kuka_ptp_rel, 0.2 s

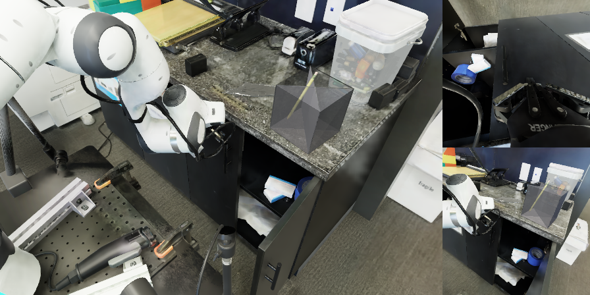R joints 19 70 -10 -94 -19 200 40, 704 174 251, 53 14 -84, -3 99 14, 0. Camera 143 -474 1055, 47 52 -71, 74 -67 0

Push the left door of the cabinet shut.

PTP_REL {A1 -0.05, A2 0.00, A3 0.09, A4 0.05, A5 -0.01, A6 -0.07, A7 0.05}
GRIP(0.0)
